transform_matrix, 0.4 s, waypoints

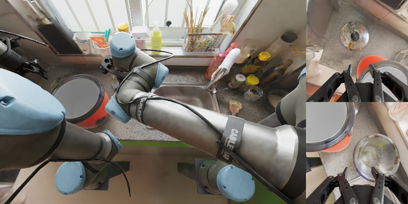R 413 153 374, 16 21 -97, 92 -38 7, 77. L 414 579 421, 1 -6 -100, 45 -89 6, 59. Camera 69 -6 917, 43 2 -90, 3 -100 -1
right matrix: 0.352 0.922 0.162 0.413 0.902 -0.380 0.205 0.153 0.251 0.074 -0.965 0.374; gripper: 0.077
left matrix: 0.891 0.454 0.010 0.414 0.453 -0.889 -0.060 0.579 -0.018 0.058 -0.998 0.421; gripper: 0.059

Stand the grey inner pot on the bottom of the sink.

right matrix: 0.795 0.607 0.008 0.410 0.602 -0.791 0.107 0.203 0.071 -0.080 -0.994 0.403; gripper: 0.087
left matrix: 0.934 0.358 0.022 0.323 0.358 -0.931 -0.076 0.527 -0.007 0.079 -0.997 0.413; gripper: 0.066
